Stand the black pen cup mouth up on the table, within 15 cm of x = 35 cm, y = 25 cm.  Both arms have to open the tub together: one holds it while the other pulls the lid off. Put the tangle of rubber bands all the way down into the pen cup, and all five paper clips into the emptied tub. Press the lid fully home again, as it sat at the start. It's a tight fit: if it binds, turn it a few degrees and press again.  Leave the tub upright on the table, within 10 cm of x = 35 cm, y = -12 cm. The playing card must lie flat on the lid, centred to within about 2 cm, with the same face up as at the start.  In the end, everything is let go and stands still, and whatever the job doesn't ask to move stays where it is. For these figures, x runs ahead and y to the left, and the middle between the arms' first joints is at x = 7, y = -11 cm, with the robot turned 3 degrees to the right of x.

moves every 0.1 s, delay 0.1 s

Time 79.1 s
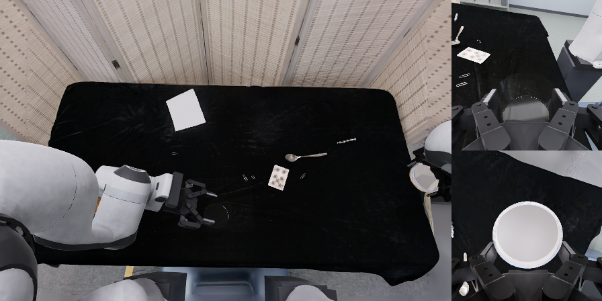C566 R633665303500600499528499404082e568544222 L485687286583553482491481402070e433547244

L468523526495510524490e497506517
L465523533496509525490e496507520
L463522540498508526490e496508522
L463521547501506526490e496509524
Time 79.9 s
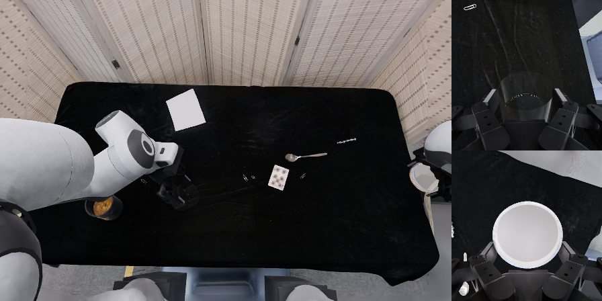C566 R633665303500600499528499404082e568544222 L459693306538588471489473404070e432548248

L472509570513500522490e499511527
L477506569513500519490e500511526
L481502565513500516490e501510524
L486498562513500514490e502509521
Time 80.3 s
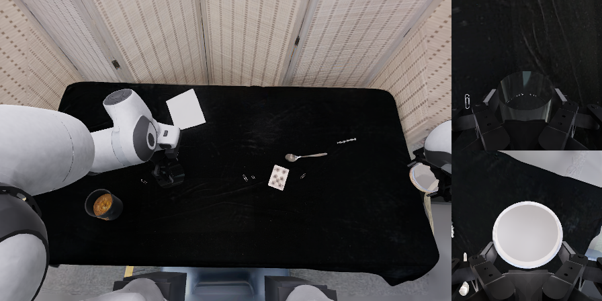C566 R633665303500600499528499404082e568544222 L449693324515597483494484402070e432549251

L490496558513501512490e502508519
L494496552512501510490e502508517
L498497544510501508490e502507516
L500500536508500505490e502507515
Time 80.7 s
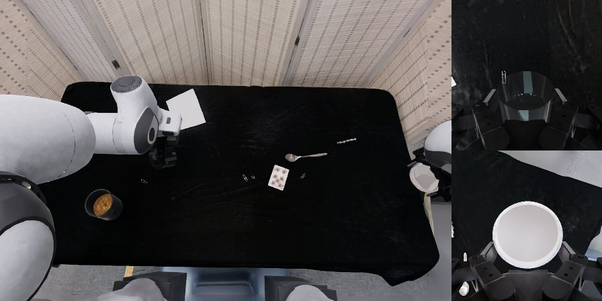C566 R633665303500600499528499404082e568544222 L444689338503600495494495400070e432550253

L503502527506500503490e502507514
L504505520504500501490e502506513
L506506515
L506507512
